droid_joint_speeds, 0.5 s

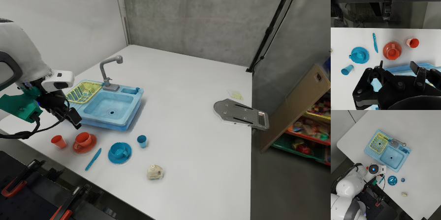R joints 41 16 -18 -156 26 169 -1, 372 106 146, 0 0 -100, 1 100 0, 82. Camera 203 -357 563, 65 27 -71, 40 -92 1

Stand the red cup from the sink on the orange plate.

done
